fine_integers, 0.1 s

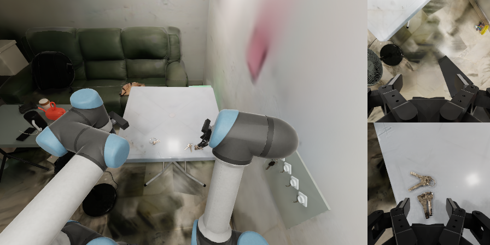R 606 -154 79, 19 48 -86, 93 -37 0, 60. L 335 254 373, 1 1 -100, -64 -77 -1, 85. Camera -65 -12 975, 68 -3 -73, -4 -100 1
60554,-15405,7867,-22920,-15494,-6408,6007,33506,25426,37322,-29450,10691,-87,8497

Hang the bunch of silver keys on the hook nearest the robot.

60672,-15300,7090,-22266,-16198,-6195,6046,33505,25427,37320,-29450,10691,-87,8500
